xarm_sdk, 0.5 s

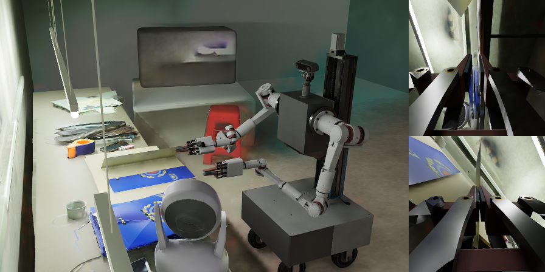R 770 -60 81, 100 2 -1, 2 -64 77, 2. L 693 129 21, 100 2 0, 0 0 -100, 10. Base. Camera 1436 1905 913, -36 -87 -34, -92 38 0
right.set_servo_cartesian([769.7, -60.0, 81.0, 90.9, -40.1, 90.4])
right.set_gripper_position(17)
left.set_servo_cartesian([693.2, 129.0, 20.8, -89.8, 0.2, -88.9])
left.set_gripper_position(106)
base.move(0.0, 0.0, 0.0)

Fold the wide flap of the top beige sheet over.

right.set_servo_cartesian([769.4, -36.0, 44.4, 90.1, -14.9, 91.3])
right.set_gripper_position(0)
left.set_servo_cartesian([693.3, 130.0, 19.6, -89.8, 0.3, -88.9])
left.set_gripper_position(104)
